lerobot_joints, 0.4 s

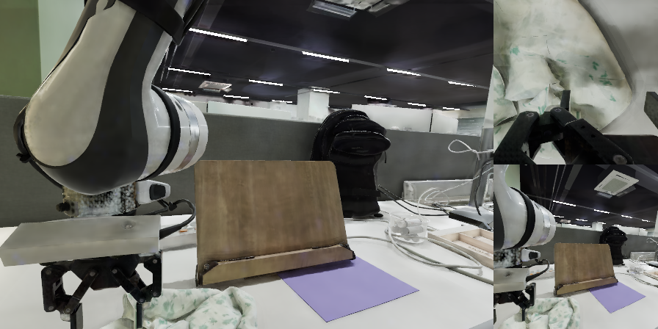R joints 31 34 10 -124 -13 155 58, 409 363 38, -2 -3 -100, 13 99 -3, 76. Camera 50 318 309, 92 -38 -11, -38 -92 5
{"j1.pos": 30.8, "j2.pos": 33.7, "j3.pos": 9.8, "j4.pos": -123.7, "j5.pos": -13.4, "j6.pos": 155.2, "j7.pos": 58.5, "grip.pos": 86}

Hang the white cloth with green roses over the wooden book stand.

{"j1.pos": 31.9, "j2.pos": 37.1, "j3.pos": 8.5, "j4.pos": -122.9, "j5.pos": -14.3, "j6.pos": 159.6, "j7.pos": 59.5, "grip.pos": 86}
